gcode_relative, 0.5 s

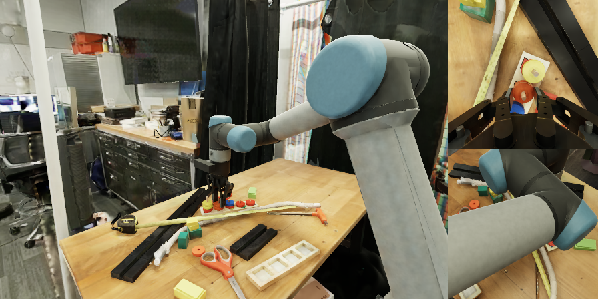R 649 -11 45, 1 5 -100, 99 -11 0, 34. Camera 80 514 437, 69 -68 -25, -70 -71 -2

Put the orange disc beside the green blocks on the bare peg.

G91 G1 X-25.7 Y39.2 Z38.3 A7.8 B-0.8 C-4.2 S43.0
